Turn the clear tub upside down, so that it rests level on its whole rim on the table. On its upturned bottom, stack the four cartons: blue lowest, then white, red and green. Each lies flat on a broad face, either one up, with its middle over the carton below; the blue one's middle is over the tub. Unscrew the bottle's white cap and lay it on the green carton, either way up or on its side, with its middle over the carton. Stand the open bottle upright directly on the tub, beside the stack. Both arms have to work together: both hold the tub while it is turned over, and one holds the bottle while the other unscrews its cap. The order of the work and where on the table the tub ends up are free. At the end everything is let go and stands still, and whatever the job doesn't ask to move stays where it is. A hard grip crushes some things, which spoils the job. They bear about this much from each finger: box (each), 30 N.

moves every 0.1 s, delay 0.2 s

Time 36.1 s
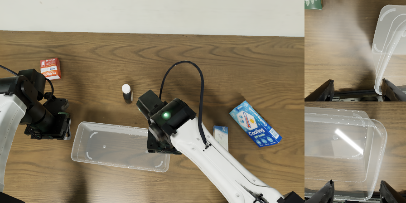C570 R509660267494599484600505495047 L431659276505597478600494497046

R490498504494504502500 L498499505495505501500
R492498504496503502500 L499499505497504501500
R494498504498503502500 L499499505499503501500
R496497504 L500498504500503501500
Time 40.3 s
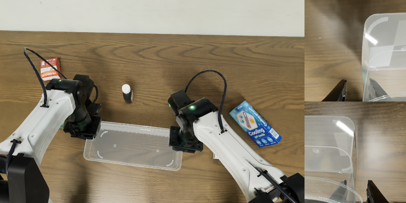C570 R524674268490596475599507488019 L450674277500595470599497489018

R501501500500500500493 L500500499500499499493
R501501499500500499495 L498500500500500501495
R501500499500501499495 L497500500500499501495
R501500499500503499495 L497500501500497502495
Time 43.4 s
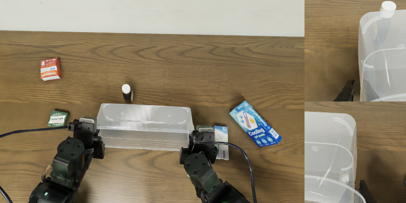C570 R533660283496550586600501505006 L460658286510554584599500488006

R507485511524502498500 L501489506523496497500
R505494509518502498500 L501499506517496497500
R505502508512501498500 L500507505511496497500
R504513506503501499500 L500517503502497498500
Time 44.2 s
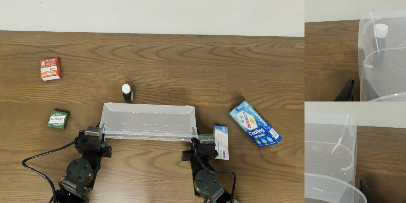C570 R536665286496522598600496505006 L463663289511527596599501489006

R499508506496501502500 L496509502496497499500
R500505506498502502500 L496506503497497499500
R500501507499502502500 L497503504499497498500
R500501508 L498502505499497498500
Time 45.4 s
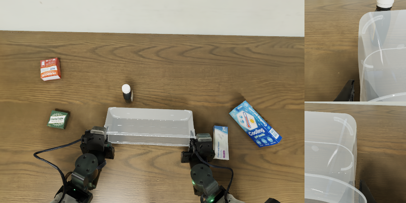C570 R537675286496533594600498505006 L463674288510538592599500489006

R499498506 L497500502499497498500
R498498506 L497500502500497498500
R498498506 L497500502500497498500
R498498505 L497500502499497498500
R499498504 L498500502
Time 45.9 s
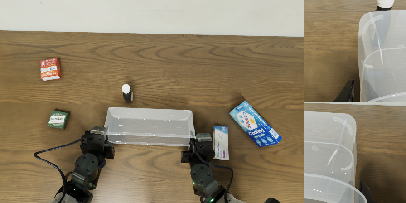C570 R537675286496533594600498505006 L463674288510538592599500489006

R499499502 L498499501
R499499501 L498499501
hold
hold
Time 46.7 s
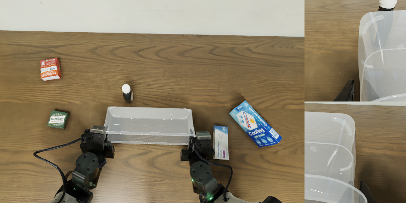C570 R537675287497534594600499504012 L462674288508539592600497492012

R497495500502497496500 L504496501502506508500
R497494496500497496500 L505495497501507509500
R497493492499497496500 L505495494500507509500
R497490485496497497500 L505491486497507508500
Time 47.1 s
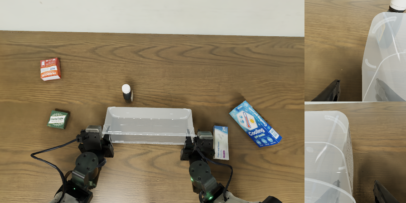C570 R537676287498534594600503501035 L461674289506539592599490498033

R497489478494497498500 L505490480494507508500
R498483473493498502500 L504481477495506505500
R500479471493499504500 L504475477496506503500
R505476477495500506500 L497473482497506502500
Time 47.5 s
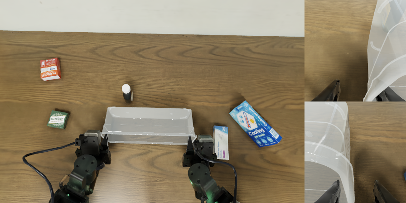C570 R539676280500545589600496503035 L459676281504551586600495498033

R510475483497499507500 L491473487498506502500
R513481489497495506505 L486476495499510502506
R514487493496491505505 L483479500499515503506
R507493495494483503500 L486482506498524504500
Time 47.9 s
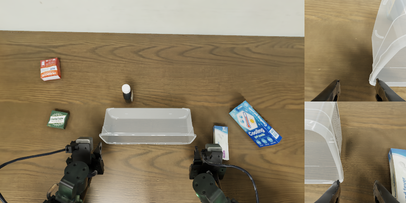C570 R544671271500553585600498501036 L454671274502558581600494501035

R498497495493475501500 L493484508498532504500
R487498494492468500500 L502485511497540504500
R480501492491463500500 L508486512498545504500
R477500493492460501500 L511485513500547503500
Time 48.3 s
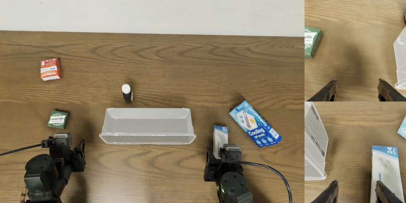C570 R553670270495558581600504503039 L441667275505564577600491501039

R476500493492459501500 L510483514503546503500
R475499494493459502500 L509483515505544503500
R475496495495459503500 L506482517508543503500
R478495498496461504500 L505484517508541503500
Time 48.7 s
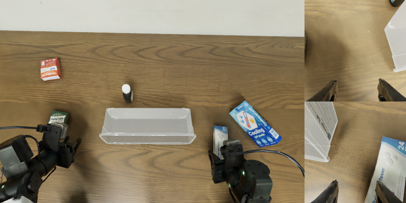C570 R553672268476569568596507526039 L438668277530574561595483474039

R480494500498462504500 L504487517509540502500
R482493503499463504500 L505490517509539502500
R484492505500464505500 L505493517509538501500
R486493508500465505500 L507495516509537501500
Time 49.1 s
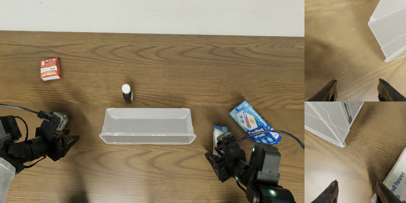C570 R551675267458577549586516549039 L438666279547576545584477451039

R487494510500466505500 L509497516509536500500
R487495512500467505500 L512500515508535499500
R488496514500468506500 L515502514507536499500
R488497515500469506500 L518506513506536499500
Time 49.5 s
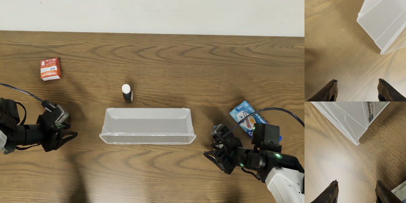C570 R550675268443580521565527571039 L437665283560576523565470430039

R488498516500470506500 L518508512506535498500
R486498517499469506500 L521510511505534497500
R486500517498470506500 L522512510504534497500
R488503519498470506500 L525513510503534496500
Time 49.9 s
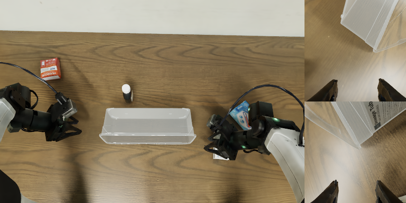C570 R549675273438578498544537582039 L440667286566575501542464417039

R489504519498470506500 L527515509503533496500
R488504520498471506500 L529516508503532495500
R486505518498473505500 L529515506502529494500
R488504512500480505500 L522510504504522494500
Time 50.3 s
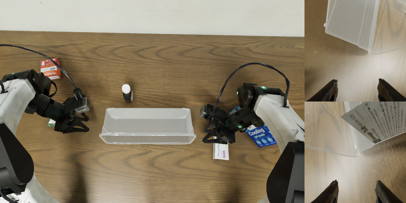C570 R548675280439574473520547586039 L447671288564574478518457411039

R487504507500485505500 L520508503505518494500
R486502504499488505500 L520505502504516494500
R484502504499489504500 L522505502504515494500
R486502501499491504500 L519506501503513494500
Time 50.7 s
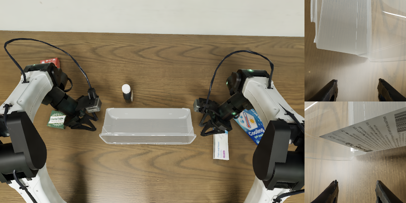C570 R546676285443573461505550587039 L451674289560573466505455411039

R486501499499493504500 L517504500504511494500
R486501498499495504500 L516503501504509493500
R484501497499495504500 L518503500504509493500
R484501497498495504500 L518503501504509493500
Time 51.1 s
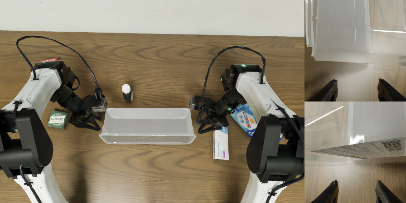C570 R544676287446572457499550586039 L455675290557572462499454411039

R484501497498496504500 L518503501504508493500
R485501497498497504500 L518502502504507493500
R487500496498498504500 L515502502504506493500
R488500496498499504500 L514502502504505493500
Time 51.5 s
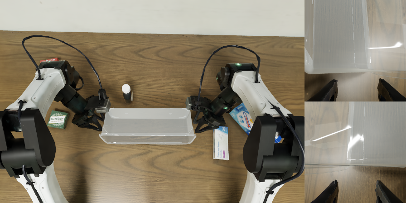C570 R542676288447573456496550586039 L457675289556572460496454411039

R490500497498499504500 L512502502504505493500
R490500497498499504500 L512502502504505493500
R490500497498499505500 L512502501504505493500
R490500497498499505500 L512501501504505493500
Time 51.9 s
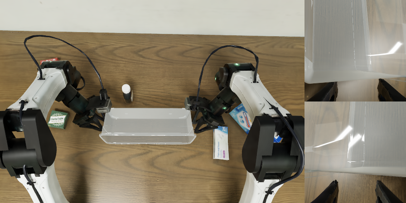C570 R541676287448573455496550586039 L458675289556572460496454411039

R491500497499499504500 L511501501503505493500
R493499498499499503500 L508502500502505494500
R494499499500499503500 L507501501502503495500
R494499499500499503500 L506499501501502496500
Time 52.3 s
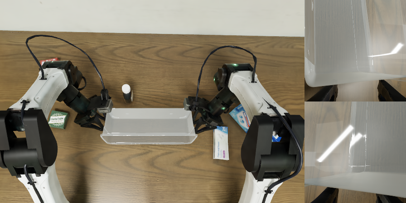C570 R540677287447571454495551586039 L459676289557572460493456411039

R494500500 L506497501
R495499500 L506497501
R495499500 L506497500
R495499500 L505498500
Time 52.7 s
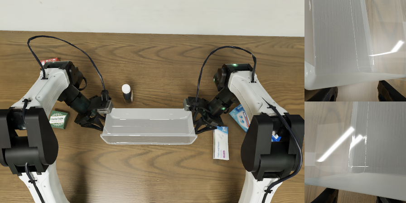C570 R540677287447571453494551586039 L459676290557571459490457410039

R495499500 L505498500
R495499500 L505498500
R495499500 L505498500
R495499500 L505498500
R495499500 L505498500
R494496500 L506495500501499498500
R494493500 L506492500
R493489500504501502500 L505488500504499499500
R493485501507501502500 L505483500507499499500
R491480500513501502500 L504478499512499499500
R490474500518501502500 L502473499517499499500
R489471500522501503500 L501471498522500499500
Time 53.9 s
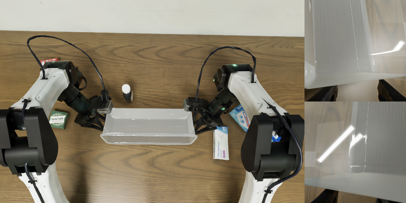C570 R540677286447572454493550586039 L459676290557572461489459409039

R488472499524501504500 L500473497524500498500
R487475497524501504500 L499476496525500498500
R486476496524501504500 L499478495525499497500
R486478495524501504500 L499479495525499497500
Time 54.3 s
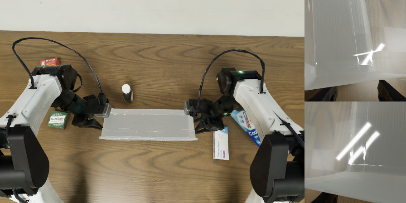C570 R540674287449581472493529596039 L459672290556580478489481403039

R487479495524500505500 L499480494525499497500
R487481494523500505500 L500482494524500496500
R488483494523500505500 L500484494524500496500
R488485494524500504500 L501487493524500495500
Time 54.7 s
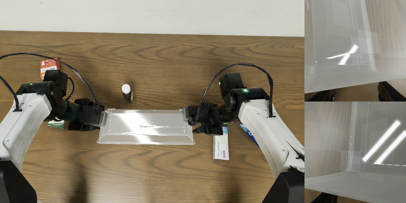C570 R538672288450586495493501600039 L457669290555584500488508401039

R488486494524500504500 L501488492524500495500
R488488494523500504500 L501489491524501495500
R489489494523499504500 L502490491524501495500
R489491493523499504500 L502492491524501495500
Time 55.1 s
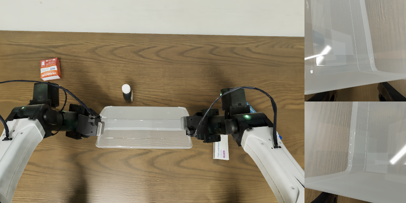C570 R536671289450584519493474596039 L455668291555581523488535407039

R489492493523499504500 L502493490524502495500
R489495493523499504500 L502496489523502496500
R490497493523499504500 L502499489523503496500
R490499493523498504500 L503502488523503496500
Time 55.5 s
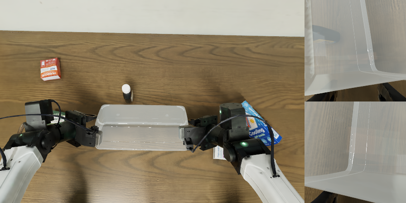C570 R535672289450578539492451587039 L454668291554572542488557419039

R490500493523498503500 L503504487522503495500
R490501493522498503500 L503505486521503495500
R490501492522498503500 L503506486520503495500
R492504493517498502500 L505508486516504495500
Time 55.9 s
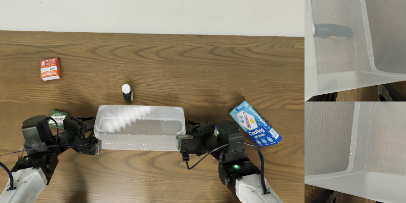C570 R533674290450562561492427568039 L452670291554556563487580441039

R493509492511498501500 L507512484510504495500
R494508493508498501500 L508513484505504495500
R494504495507498501500 L507511486503504495500
R494503496506497501500 L507510488502504495500
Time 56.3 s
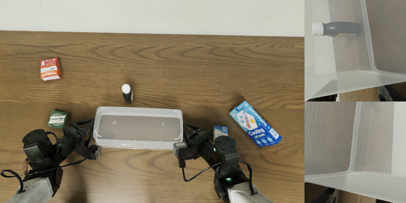C570 R532677290450549572493415553039 L450672291554541573486590460039

R494501496506497501500 L507509488501503495500
R494499496505496501500 L507507488500503495500
R493498496504496501500 L507506488500503495500
R493497495503496501500 L507504488499503495500
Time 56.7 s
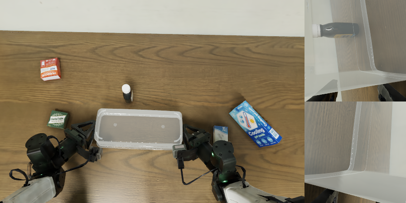C570 R532680290451545575493413548039 L450675291555538575486592464039

R494497494502496501500 L507503488498503495500
R494497494501496501500 L508500488499503495500
R494497494501496501500 L508500488499503495500
R494497494501496501500 L508501488498503495500
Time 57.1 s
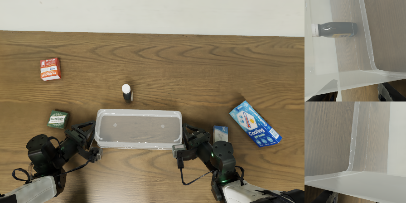C570 R531680290451544575492412547039 L450676291555537575486593465039

R494497494501496502500 L508501488498503495500
R494497494501496502500 L507500489498503495500
R494497494501496501500 L507500489498503495500
R494497493501496501500 L508500489498503495500
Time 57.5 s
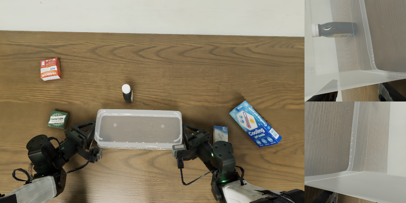C570 R531680290451544575492412546039 L450676291555537575486593465039

R494497493501496501500 L508500489499503495500
R494497493501496501500 L507500489499503495500
R494497493501496501500 L508500489498503495500
R494497493501496502500 L508500489498503495500
R494497493501496502500 L508500489498503495500
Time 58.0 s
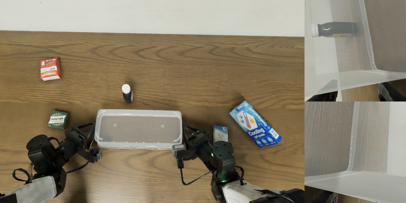C570 R531680290451544575492412546039 L450677291555537575486593465039

R500497496501500501500 L502500491498500495500
R505497499501503501500 L496500494499497495500
R511497501501506501500 L491500497499494495500
R516497504501509501500 L485501499498490495500
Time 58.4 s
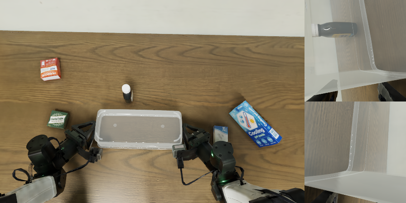C570 R531680290451544576492412546039 L450676291555537575486593465039

R519494504500509502500 L482498499497490496500
R523491504500509502500 L479496499496489496500
R530485504498511503515 L475491501496487496540
R536478506497513504515 L469483506498484496540
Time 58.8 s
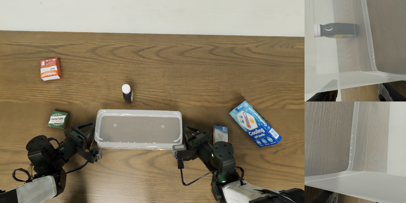C570 R532680290451544575493412547039 L451677290557535574489593464039

R540471510497516505507 L462478512497479495535
R540468514497517506500 L458475515495475493517
R540465517498518506500 L456475517493471491508
R541466517497519506500 L455477518492468490500
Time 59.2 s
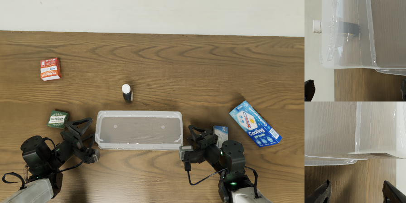C570 R537678287451551571497418557053 L449674289556536574497591458090

R541468516496519507500 L452480519490465490500
R542468515496520507500 L451482519489464489500
R542470514495520506500 L449482521490463490500
R542471513494520506500 L449483522490463490500
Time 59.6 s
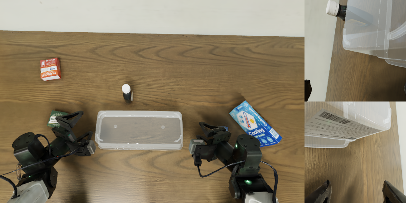C570 R545672287455555570509425565053 L445668292549538578515585449094

R542472513494519505500 L449484522490463490500
R543473512495519505500 L448484522490463490500
R543474512495519504500 L449486522491463490500
R543476510494519504500 L450488522490463490500
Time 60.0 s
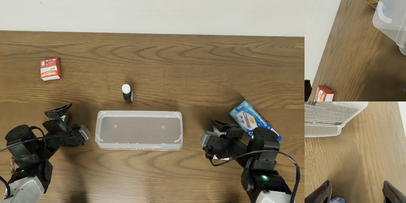C570 R552667288457560568521434572053 L439666297538544582533576444094

R543479510493519504500 L451494523489463489500
R543483509492519504500 L450494524490463489500
R543486507491519504500 L449495524490463490500
R543487506490519503500 L448495524490464490500
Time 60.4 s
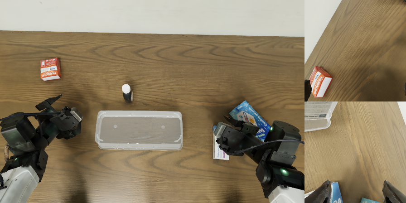C570 R560661289459564565535445576053 L432663304524551582556562445094

R544488506490519503500 L448496525491464490500
R544489506490518502500 L448497525491464491500
R545491505490518502500 L448499526491464491500
R544491504490518502500 L447499527491464491500
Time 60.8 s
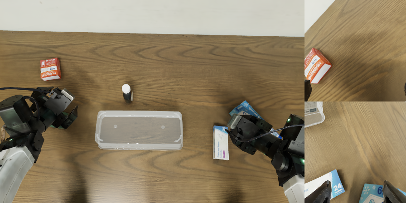C570 R568658289460569560548459578053 L426663313514560579575546451094

R544493503490518502500 L447500528491464492500
R544494502489518502500 L447500528491464492500
R544496501489518502500 L446501530491464493500
R544497501489518501500 L446502530492464493500
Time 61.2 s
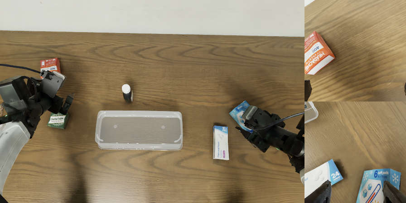C570 R574656290461573556557471577053 L420665321508568572587531462094

R543497500489517501500 L445504531492465494500
R543498499488517501500 L445505531492465494500
R536499498491514498500 L452501520495471498500
R533499498493512497500 L452500517496472500500
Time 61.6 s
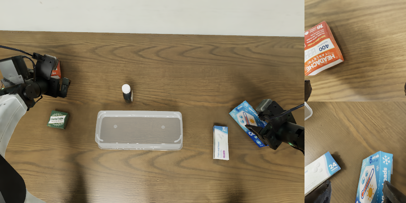C570 R583655290460577550567488573053 L413669335503578562597512481094

R530499496494512497500 L453500515495473500500
R531500496493512496500 L451501517495474501500
R528501494494511496500 L455501509496477502500
R527501495494510496500 L456499506497479504500
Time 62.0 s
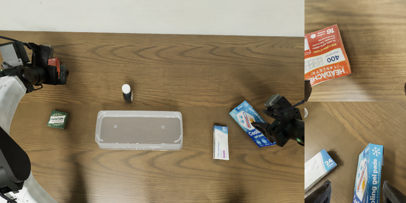C570 R587655292460578548571494570053 L409672343501583556600503494094

R527501494494510495500 L456497505498480504500
R527501494494510495500 L456497505498480505500
R527501493495510495500 L457499502497481505500
R527501493495510495500 L458499501497482505500
